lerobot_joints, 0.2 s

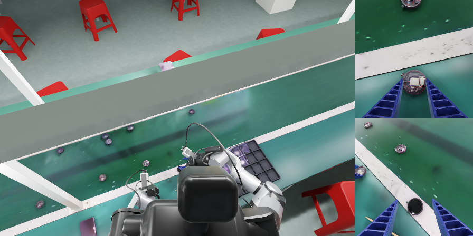R joints -38 -33 40 -92 -66 51 -114, 403 24 92, 23 71 -67, 90 -42 -13, 62. L joints 14 22 -24 -128 -6 76 52, 273 216 24, 49 8 -87, 15 -99 0, 42. Camera -83 49 1292, 56 0 -83, -1 -100 0
{"right_j1.pos": -37.5, "right_j2.pos": -33.5, "right_j3.pos": 40.2, "right_j4.pos": -92.4, "right_j5.pos": -65.6, "right_j6.pos": 51.3, "right_j7.pos": -114.3, "right_grip.pos": 60, "left_j1.pos": 13.7, "left_j2.pos": 22.1, "left_j3.pos": -23.8, "left_j4.pos": -128.1, "left_j5.pos": -6.4, "left_j6.pos": 75.9, "left_j7.pos": 52.1, "left_grip.pos": 40}

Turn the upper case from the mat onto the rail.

{"right_j1.pos": -38.6, "right_j2.pos": -34.3, "right_j3.pos": 37.3, "right_j4.pos": -92.0, "right_j5.pos": -71.4, "right_j6.pos": 53.8, "right_j7.pos": -112.2, "right_grip.pos": 60, "left_j1.pos": 11.8, "left_j2.pos": 23.4, "left_j3.pos": -22.4, "left_j4.pos": -132.3, "left_j5.pos": -2.8, "left_j6.pos": 80.1, "left_j7.pos": 52.9, "left_grip.pos": 29}
